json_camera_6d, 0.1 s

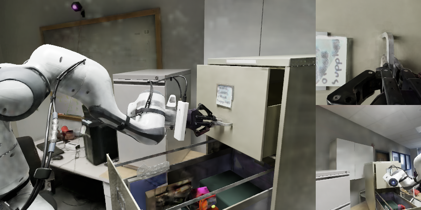R 233 65 811, 99 10 9, -11 98 17, 11. Camera 795, -3 -97 -23
{"arm": {"position": [0.233, 0.065, 0.811], "rotation": [0.073, 0.178, -0.981, -0.114, 0.979, 0.169], "gripper": 0.011}}

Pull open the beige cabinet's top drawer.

{"arm": {"position": [0.168, 0.073, 0.782], "rotation": [0.036, 0.155, -0.987, -0.145, 0.978, 0.149], "gripper": 0.000}}
